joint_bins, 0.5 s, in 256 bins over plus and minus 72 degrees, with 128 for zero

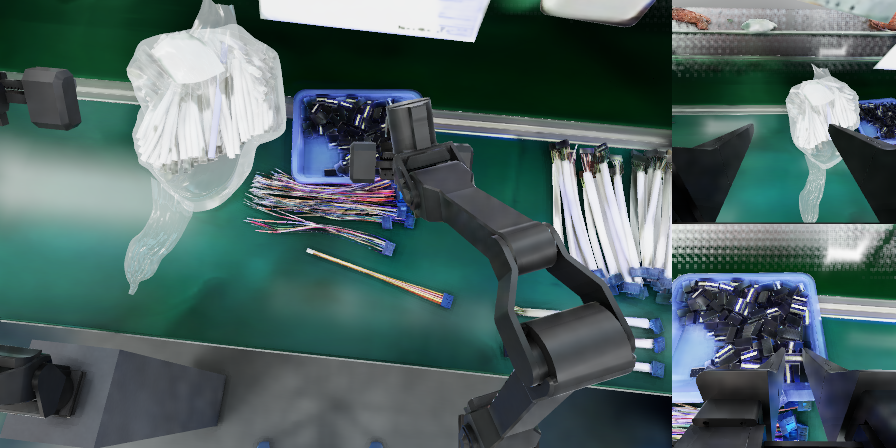R joints 22 106 58 -4 11 13, 430 -174 42, 64 5 -77, 8 -100 0, 18. L joints -1 70 73 -44 0 -1, 352 304 271, 75 -2 -67, -1 -100 1, 86. Camera 28 -102 738, 36 4 -93, 11 -99 0

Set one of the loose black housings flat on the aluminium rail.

128 123 129 122 129 128 41 128 128 128 128 128 128 255
